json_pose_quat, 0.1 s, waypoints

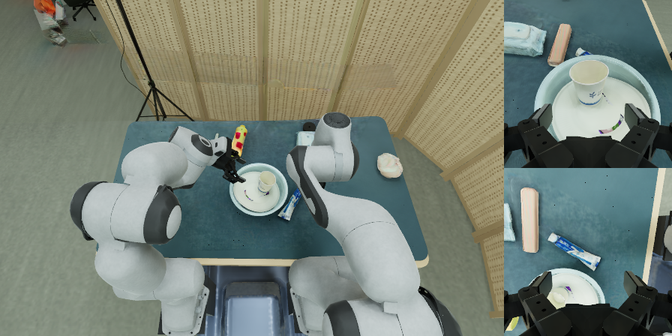R 332 -240 298, -1 1 -100, -100 0 1, 85. L 435 17 189, -6 -71 -70, -100 0 8, 85. Camera -132 -30 1188, 50 1 -86, -1 -100 -2
{"right": {"position": [0.332, -0.240, 0.298], "rotation": [0.001, 0.708, -0.706, -0.007], "gripper": 0.085}, "left": {"position": [0.435, 0.017, 0.189], "rotation": [0.299, 0.664, -0.641, 0.244], "gripper": 0.085}}

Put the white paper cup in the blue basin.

{"left": {"position": [0.433, 0.019, 0.192], "rotation": [0.300, 0.663, -0.640, 0.245]}}
